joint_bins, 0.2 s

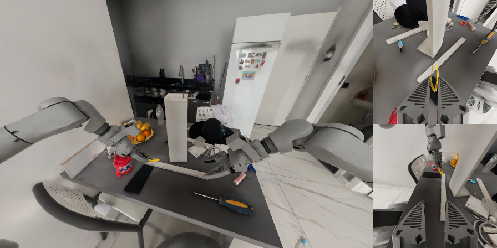R joints -54 -64 13 -143 39 -53 59, 371 -70 128, 18 73 -65, 98 -17 8, 67. L joints 30 78 6 -125 -31 64 -67, 461 241 96, 23 -45 -86, -89 -46 1, 23. Base. Camera 38 26 524, 89 -1 -46, 0 -100 0

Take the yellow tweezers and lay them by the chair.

128 128 128 128 128 128 128 143 128 127 128 129 128 128 128 0 128 128 128
